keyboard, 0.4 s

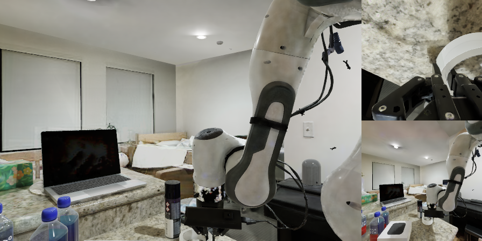R 84 345 647, 5 94 34, -99 0 15, 14. Camera 365, 0 -1 100, 100 1 0

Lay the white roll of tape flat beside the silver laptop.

> d8 r58 s10 x14
